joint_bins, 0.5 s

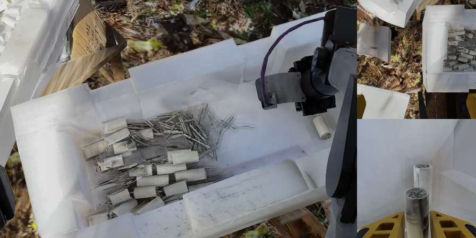R joints -30 126 80 -28 -10 -111, 410 -355 46, 33 1 -94, 94 -13 33, 20. L joints 13 78 98 -83 7 11, 279 193 377, 47 -1 -88, 0 -100 2, 93. Camera 67 8 887, 40 -14 -91, -33 -94 0

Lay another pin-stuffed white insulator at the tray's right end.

128 128 126 129 129 128 25 128 128 128 128 128 128 255
